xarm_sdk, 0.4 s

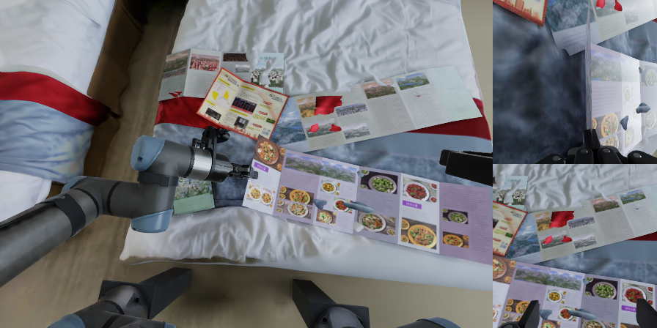R 380 -359 430, 48 -1 -88, 2 -100 2, 88. L 415 -44 102, 7 -72 -69, -11 -70 71, 2. Camera 256 -61 738, 29 6 -96, 8 -100 -4
right.set_servo_cartesian([379.8, -359.1, 430.2, 178.8, -28.5, 1.8])
right.set_gripper_position(850)
left.set_servo_cartesian([415.1, -44.0, 101.6, 134.4, -7.4, -1.4])
left.set_gripper_position(24)

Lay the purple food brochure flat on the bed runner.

left.set_servo_cartesian([319.4, -27.5, 100.5, 134.7, -7.5, 4.7])
left.set_gripper_position(3)
